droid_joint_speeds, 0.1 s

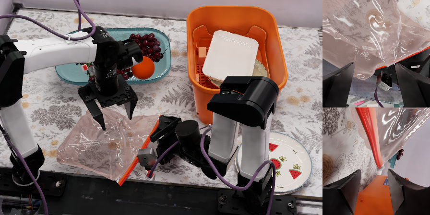R joints 67 97 7 70 15 -84, 202 -35 58, 59 73 -35, 22 27 94, 48. L joints -49 89 72 -73 -3 -85, 154 88 128, 4 3 -100, 59 -81 0, 71. Camera -694 -139 1145, 66 8 -74, 12 -99 0

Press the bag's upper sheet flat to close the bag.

[-0.01, -0.06, 0.01, -0.07, -0.03, 0.02, 0.46, 0.00, 0.00, 0.00, 0.00, 0.00, 0.00, 0.20]
